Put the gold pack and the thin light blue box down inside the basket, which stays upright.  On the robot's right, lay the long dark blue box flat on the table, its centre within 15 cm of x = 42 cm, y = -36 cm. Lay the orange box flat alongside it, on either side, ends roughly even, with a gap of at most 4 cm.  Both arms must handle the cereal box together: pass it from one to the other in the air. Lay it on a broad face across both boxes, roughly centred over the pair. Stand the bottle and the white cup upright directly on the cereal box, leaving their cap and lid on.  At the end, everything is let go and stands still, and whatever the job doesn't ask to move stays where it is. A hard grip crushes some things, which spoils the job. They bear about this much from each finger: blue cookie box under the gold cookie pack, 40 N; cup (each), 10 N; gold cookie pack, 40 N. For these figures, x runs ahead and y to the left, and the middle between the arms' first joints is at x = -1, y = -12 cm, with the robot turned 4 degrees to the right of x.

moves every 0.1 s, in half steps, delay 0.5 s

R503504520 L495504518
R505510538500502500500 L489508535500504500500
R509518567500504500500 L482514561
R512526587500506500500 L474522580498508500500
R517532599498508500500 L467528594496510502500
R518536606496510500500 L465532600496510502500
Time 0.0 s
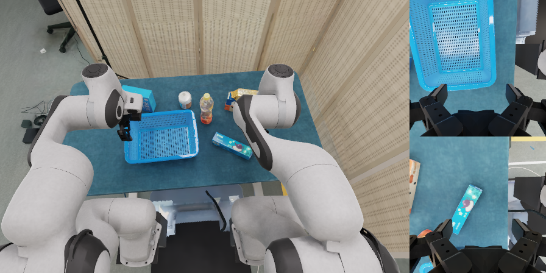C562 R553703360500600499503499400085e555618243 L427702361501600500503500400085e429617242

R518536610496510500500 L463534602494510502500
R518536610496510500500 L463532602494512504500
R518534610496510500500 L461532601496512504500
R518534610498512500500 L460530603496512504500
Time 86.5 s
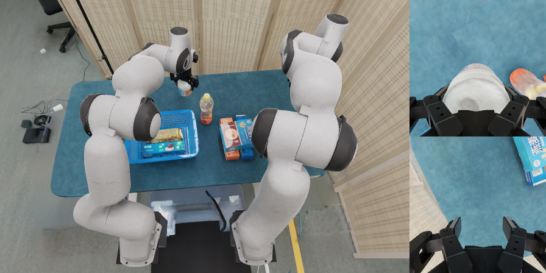C562 R605701413500600500404500527060e554615306 L476734440500600498593499463068e443632332

L524462393504510500500
L530464394506510500500
L538468396506510500500
L541472399506510498500
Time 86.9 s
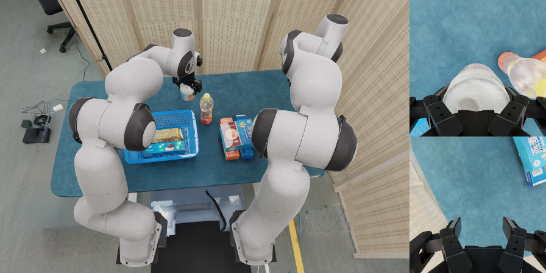C562 R605701413500600500404500527060e554615306 L480726427500600497591499459068e442624321

L547480405506508498500
L551486409506508500500
L558494418506508500500
L566500423506506500500
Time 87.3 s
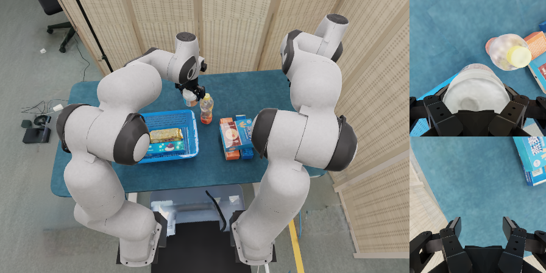C562 R605701413500600500404500527060e554615306 L485721414500600497589499454068e441618311

L571508433506506500500
L575514439504506500500
L576520449504504500500
L577524457506504500500
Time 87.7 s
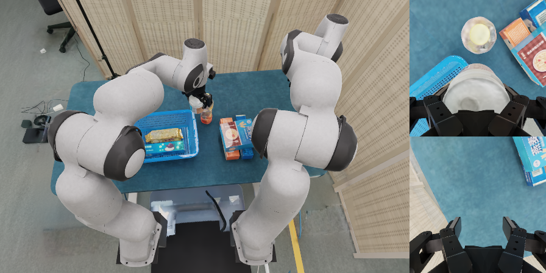C562 R605701413500600500404500527060e554615306 L492718403500600497586499449068e440615303

L581530468506504498500
L584536472504504500500
L586540476504504500500
L588538480504504502500
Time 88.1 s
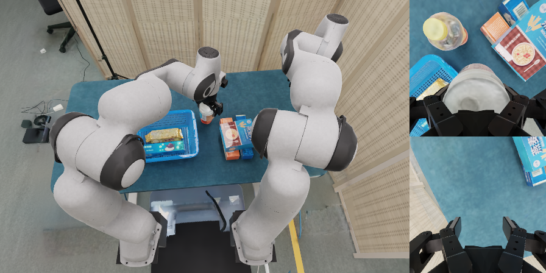C562 R605701413500600500404500527060e554615306 L505718392500600497582499443068e442614300

L591538487506506502500
L591540488506506502500
L579554494508508503500
L564570499508508503500
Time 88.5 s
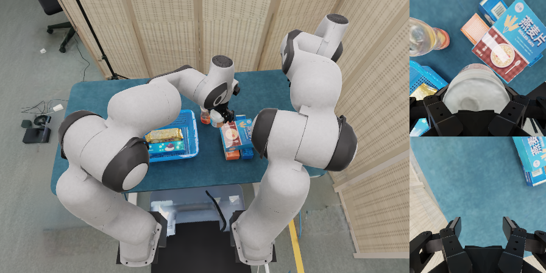C562 R605701413500600500404500527060e554615306 L515721386501600498580498440068e444615300

L542584505506504502500
L523590510506502502500
L513574513506500502500
L509556513506500502500
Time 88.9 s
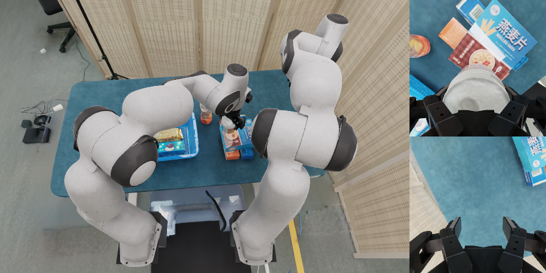C562 R604701413500600500404500527060e554615306 L529727381501600497577497436068e450618305

L505534510508498501500
L505518510508498501500
L503508508508498501517
L502506506508498503517
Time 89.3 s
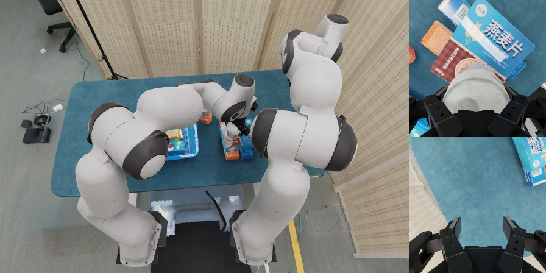C562 R604701413500600500404500527060e554615306 L535738379501600497575497433068e454621310

L502506506508498503514
L500506506508498503505
L502506506508498503500
L502506506508498503500
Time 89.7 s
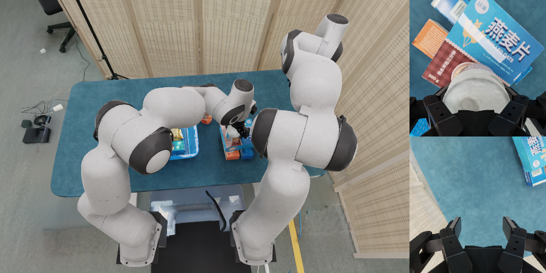C562 R604701413500600500404500527060e554615306 L536744380501600496574497433069e456624313

L500480502506498500500
L500452498
L498410496
L494374494
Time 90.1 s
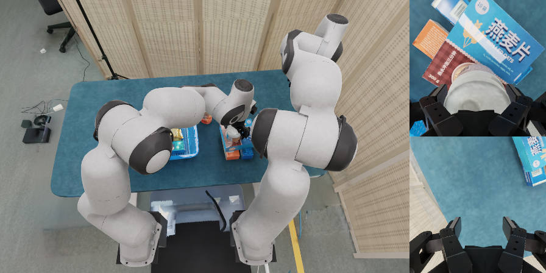C562 R604701413500600500404500527060e554615306 L536744380501600497574497433085e456624313

L491362487
L489366481
L489410479494500502500
L490452477492502501500
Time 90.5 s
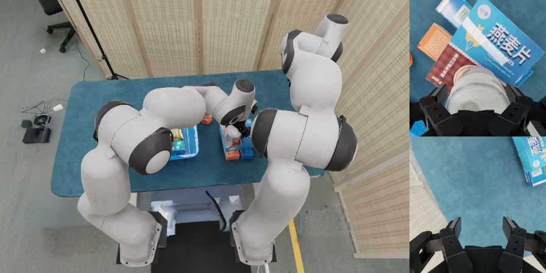C562 R604701413500600500404500527060e554615306 L536743381500600499575499434085e456623313

L492484477490502501500
L493500479490502501500
L495500480490502501500
L495500482490502499500
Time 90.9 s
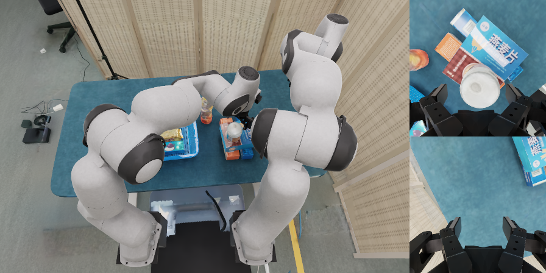C562 R604701413500600500404500527060e554615306 L536724383501600503575502434085e452619307

L497500486492504499500
L499498492
L498496498
L498496500
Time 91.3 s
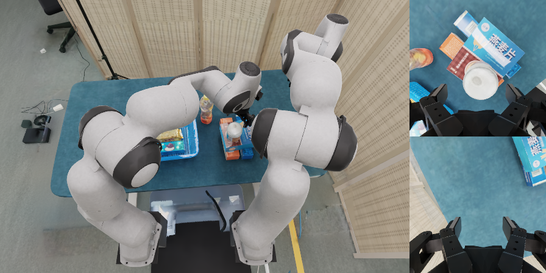C562 R604701413500600500404500527060e554615306 L536720382500600503576502435085e451618304

L498496502
L500496502
hold
hold
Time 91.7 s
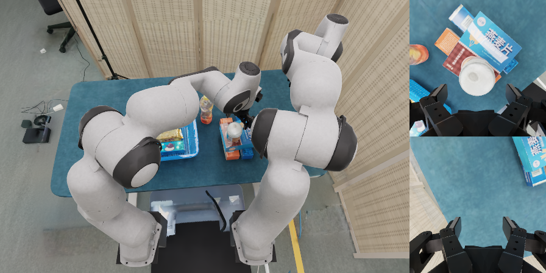C562 R604701413500600500404500527060e554615306 L536720380500600500575500434085e451618304

hold
hold
hold
R480500501 L480498499500498500500
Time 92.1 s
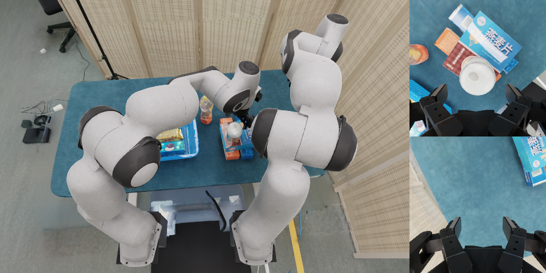C562 R604701413500600500404500527060e554615306 L535720380500600499575500433085e451618304

R460500503500496500500 L460496497500496500500
R434500503500494500500 L434492495500494500500
R414500502500492500500 L412490492502492500500
R402500499500492500500 L399488489502492500500
R396502493500492500500 L393488486502492500500
R399504489500494502500 L393488484504492500500
R399504487502494502500 L395490484504490500500
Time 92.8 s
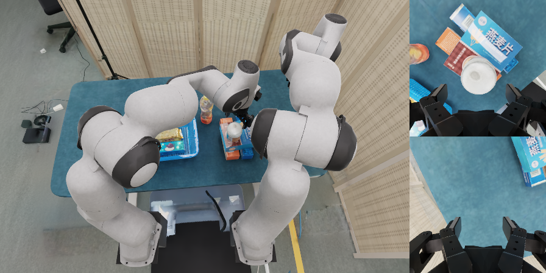C562 R602701414500600500403500525060e553615306 L534719381500600499575499434085e450617304

R401504487502494504500 L395492482504490498500
R401502487504494504500 L397492483504492498500
R403502489504492502500 L397492485504492498500
R403502489504492502500 L399492485504492498500
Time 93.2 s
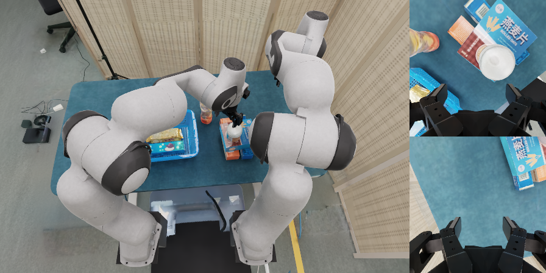C562 R589701416502600499402502519060e553614305 L521718381500600498578499437085e445614298

R402504491504492502500 L401492487504492498500
R402504493504494500500 L401492485504492498500
R404504493504494500500 L401494485504490498500
R404504493504494500500 L399494483504490498500
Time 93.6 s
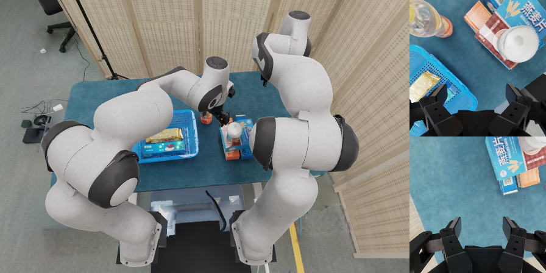C562 R577701417501600498401501515060e553613303 L509716380499600498580499440085e441612292

R406502495504494500500 L399494483502490498500
R408502495506494500500 L401492483502492498500
R408502497506494500500 L401492483502492498500
R406502499506494500500 L403492483502492498500
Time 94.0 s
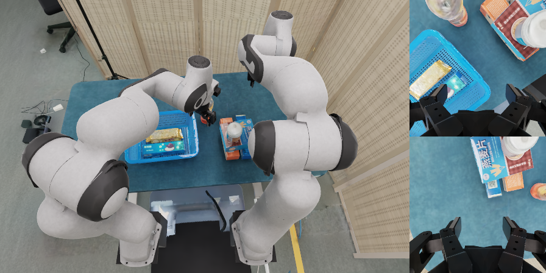C562 R560702417500600498400501508060e552613301 L493714379499600498583500444085e435610284

R406502503506494500500 L403492481502492498500
R405502507506494500500 L403492481502492498500
R405502511506496500500 L401494483502492498500
R407500515506496498500 L401494483502492500500
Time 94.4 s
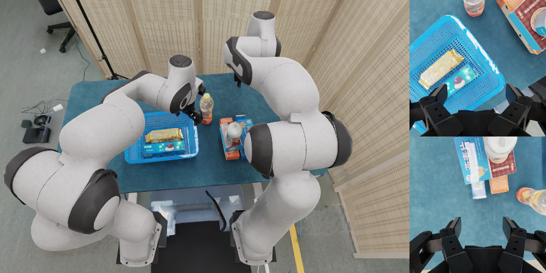C562 R546702417500600498400501502060e549613301 L479712379499600499586500448085e432610277

R411500518506496498500 L401494483502492500500
R414498518506496498500 L401494483504492502500
R421498516506496498500 L399494485504492502500
R431496515506496498500 L403496485504494504500
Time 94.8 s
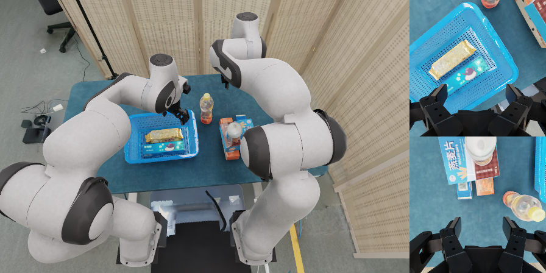C562 R532703416500600497400500496060e547613302 L466710378500600499588499452085e429610271

R449494512 L425498487502496504500
R459492511504500500500 L435500487
R467490510504500500500 L443502488502498504500
R469490508 L445504490
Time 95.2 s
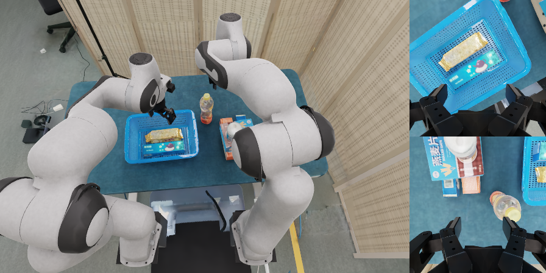C562 R519704417500600498400500490060e542614303 L452708377502600498590498457085e427610266

R471490506 L449504490502498504500
R476490504504500500500 L455504489
R476490504 L467506490
R474490504504498500500 L477506490502500506500
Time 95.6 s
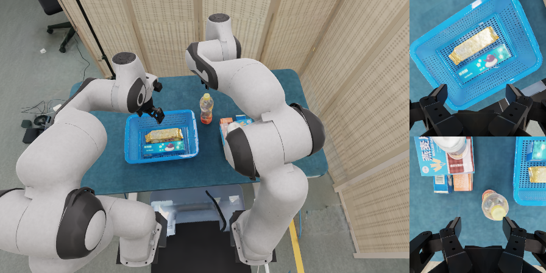C562 R512705418501600498401500487060e538616305 L442707376502600499591497459085e426611262

R472488504 L483508491502500506500
R472488504504496500500 L485508491502500506500
R474490504 L485508491
R480490503 L485508491
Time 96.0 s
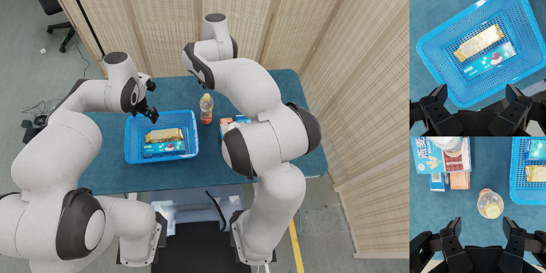C562 R509705419500600498401500486060e537616306 L437706376503600499592497461085e425611261

R486490503 L486506493
R490488503 L492504497
R492488501 L496502500
R492488501
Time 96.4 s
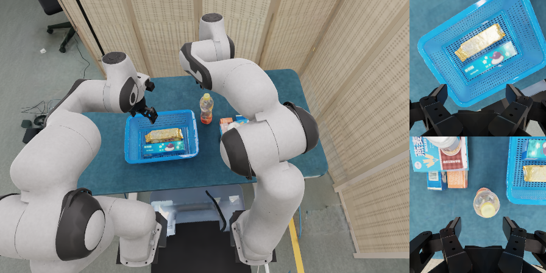C562 R506705419500600499401500485060e536616306 L436706376503600499592497461085e425611261

R492488501 L502502504
R492490501 L504502506
R496492500 L504502506
R500494498 L504502506
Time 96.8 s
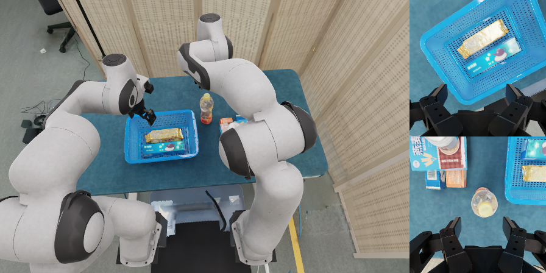C562 R505705419501600499401501484060e535617306 L434707375500600499592499460085e425612260

R502496498 L504502504
R504498498 L504502502
R502498498 L504502502
hold
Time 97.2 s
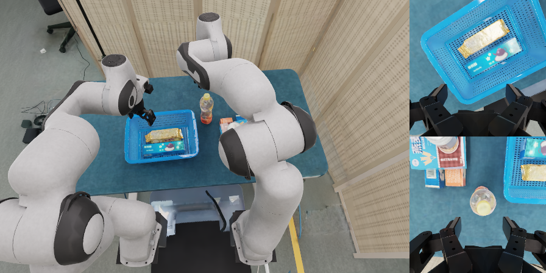C562 R504704419500600500401500483060e535617306 L434707374500600499592500461085e425612259

hold
hold
hold
hold
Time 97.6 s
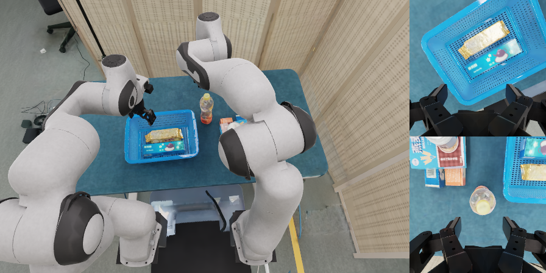C562 R504704419500600500401500483060e535617306 L434707375500600500592500461085e425612259

hold
R502502498
R500522498
R498542498
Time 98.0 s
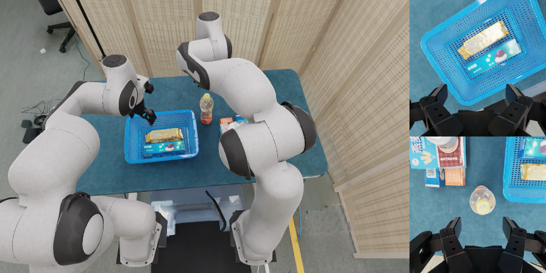C562 R504703419500600500401500483060e535617306 L434707375500600500592500461085e425612259

R494566498
R490582499500498500500
R488592503
R487598507
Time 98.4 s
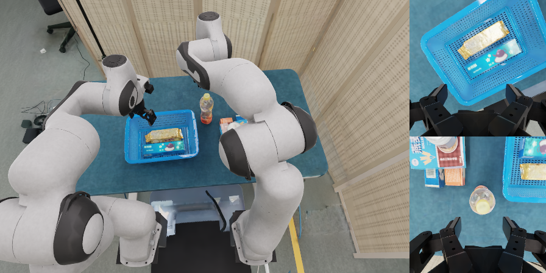C562 R504703419500600500401500484060e535617306 L434707375500600500592500461085e425612259

R489584509
R495568512
R497546514
R499530514500494502500
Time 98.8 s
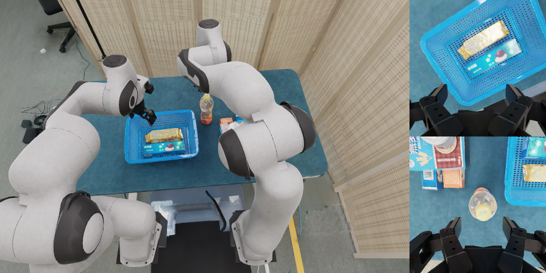C562 R504711418501600500401501484060e534617306 L434707375500600500592500461085e425612260

R499518514500494504460
R499514514502494504460
R499512514502494504460
R497512512500494504460
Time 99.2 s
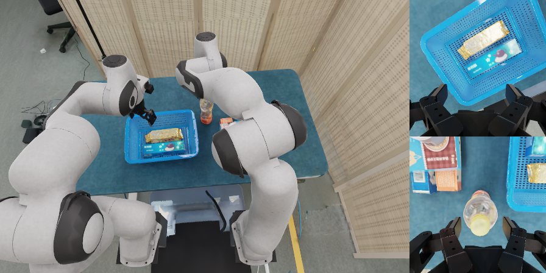C562 R502721417502600500401502485060e531619308 L434707375500600500592500461085e425612260

R497512510500494502469
R499512510500496502479
R497512508500498500480
R498512506500498500480
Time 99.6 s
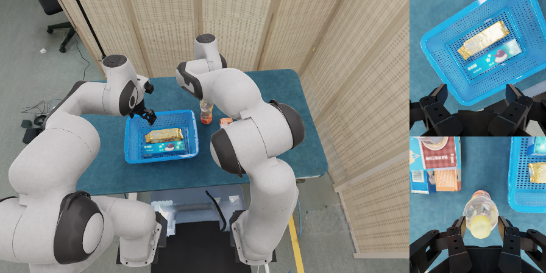C562 R503723417502600500401502485042e530619309 L434707375500600500592500461085e425612260

R496512506500498500480
R496512506
R496512506
R496512506
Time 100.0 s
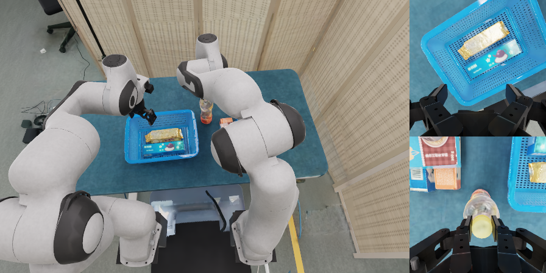C562 R503723418500600500401500483027e531619309 L434707375500600500592500461085e425612260

R496512504
R496512504
R496512504
R496512504
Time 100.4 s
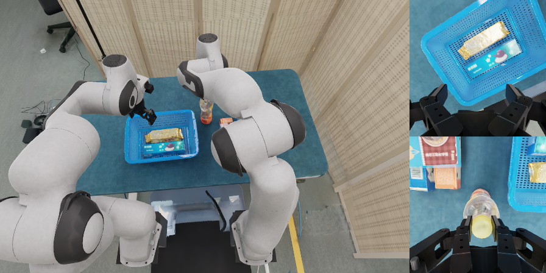C562 R503723418500600500402500483027e531619309 L434707375500600500592500461085e425612260

R496512504
R496488504
R496462504
R496420502
R498378500
R500338498
R502356496
R506348494
R509368491500506498490
R511376493500506496490
R508408495500506494490
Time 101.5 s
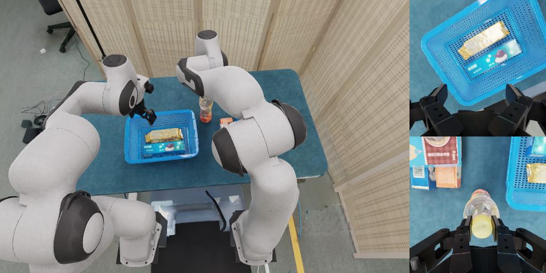C562 R502718419500600500402500481027e532619308 L434707375500600500592500461085e425612260

R508434495500506494490
R508456495498508494490
R508466495498508494490
R508468495498506494490
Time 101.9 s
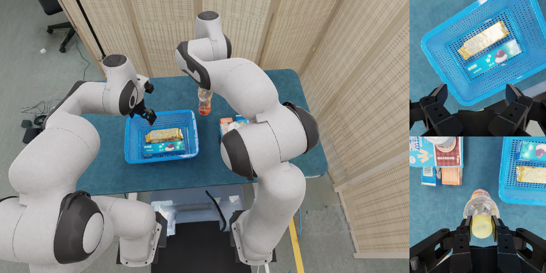C562 R501700419498600500402498480027e537616305 L434707375500600500592500461085e425612260

R508466499500506494490
R506470500500504496490
R504476500
R502486498
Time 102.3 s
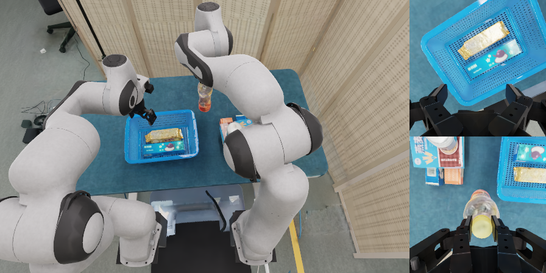C562 R502695418498600500402498480027e538616304 L434707375500600500592500461085e425612260

R502496496
R502502496
R500504496
R500504498
